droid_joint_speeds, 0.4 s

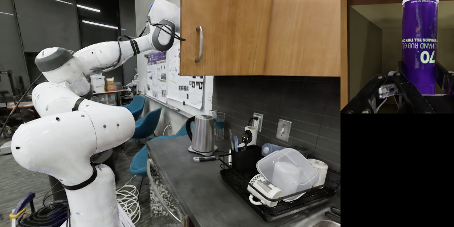R joints -83 -76 58 -122 70 144 -11, 609 14 652, 83 -45 -31, 47 88 -2, 46. Camera -98 -408 519, 65 72 -24, 74 -67 -1

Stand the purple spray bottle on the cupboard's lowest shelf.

[0.01, 0.02, 0.01, 0.00, -0.01, 0.02, 0.01, 0.93]
